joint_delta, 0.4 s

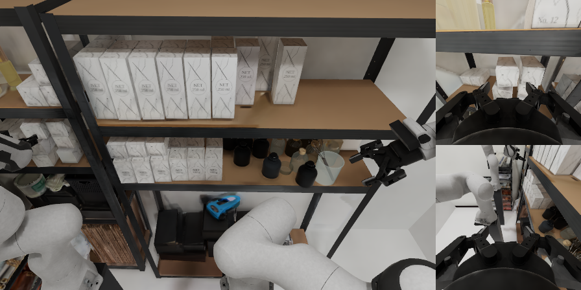R joints 41 -79 -70 -104 -21 56 -142, 180 -621 321, -1 77 -64, 100 0 -1, 85. L joints 19 -16 24 -152 -125 144 104, 439 603 225, 94 15 -30, 16 -99 0, 85. Camera -326 -200 869, 75 1 -66, 1 -100 0

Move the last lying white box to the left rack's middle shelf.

done
